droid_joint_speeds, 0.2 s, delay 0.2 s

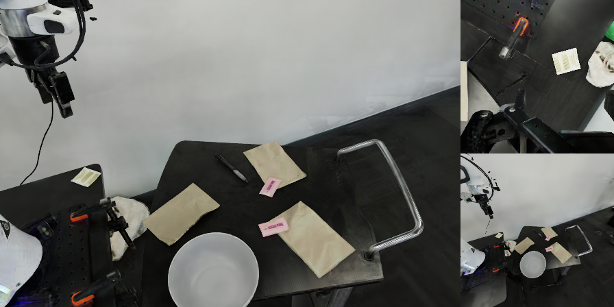R joints 22 -44 22 -163 19 113 -1, 192 198 253, -14 -4 -99, -47 88 3, 83. Camera 361 -481 632, 22 69 -69, 93 -37 -7

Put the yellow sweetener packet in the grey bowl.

[-0.10, 0.90, 0.44, -0.04, -0.11, 0.92, 0.18, 0.06]
